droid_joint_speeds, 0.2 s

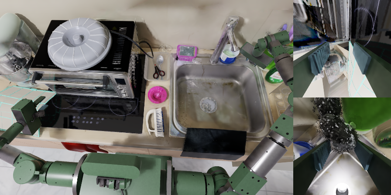R joints 36 62 -62 -54 115 62 57, 660 -644 66, 34 -36 -87, -72 -70 0, 50. L joints -1 17 -64 -141 93 -105 -145, 313 463 138, 86 -1 -52, -51 8 -86, 46. Camera 29 -117 891, 41 7 -91, 7 -100 -5

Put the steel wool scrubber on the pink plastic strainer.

[0.01, 0.00, 0.00, 0.00, 0.00, 0.01, -0.01, 0.77, 0.00, 0.00, 0.00, 0.00, 0.00, 0.00, 0.00, 0.46]
